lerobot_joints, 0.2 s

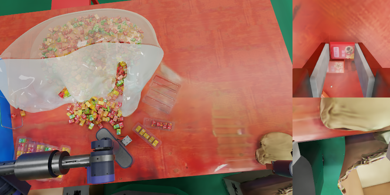R joints 117 -69 -68 -106 14 138 -4, 415 -468 107, 2 0 -100, 2 -100 0, 90. L joints 33 78 -19 -84 -57 95 -38, 440 116 19, 0 0 -100, -67 -74 0, 25. Camera 416 -41 853, 29 8 -95, 6 -100 -7
{"right_j1.pos": 117.4, "right_j2.pos": -69.0, "right_j3.pos": -68.2, "right_j4.pos": -106.3, "right_j5.pos": 14.0, "right_j6.pos": 138.2, "right_j7.pos": -4.2, "right_grip.pos": 100, "left_j1.pos": 32.6, "left_j2.pos": 78.4, "left_j3.pos": -18.8, "left_j4.pos": -84.3, "left_j5.pos": -57.3, "left_j6.pos": 95.0, "left_j7.pos": -38.5, "left_grip.pos": 28}

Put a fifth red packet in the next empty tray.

{"right_j1.pos": 117.1, "right_j2.pos": -69.2, "right_j3.pos": -68.3, "right_j4.pos": -106.4, "right_j5.pos": 14.0, "right_j6.pos": 138.0, "right_j7.pos": -4.2, "right_grip.pos": 100, "left_j1.pos": 30.7, "left_j2.pos": 79.5, "left_j3.pos": -19.8, "left_j4.pos": -83.0, "left_j5.pos": -58.5, "left_j6.pos": 96.5, "left_j7.pos": -39.9, "left_grip.pos": 16}
